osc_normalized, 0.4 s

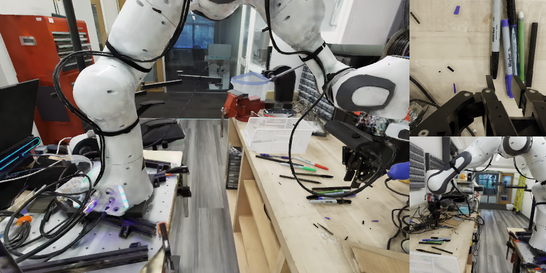R 673 -26 90, 1 0 -100, 0 100 0, 27. Camera 209 -485 469, 3 89 -45, 100 -2 2

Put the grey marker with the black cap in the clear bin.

[0.008, -0.008, -0.005, 0.000, 0.000, 0.000, 0.39]
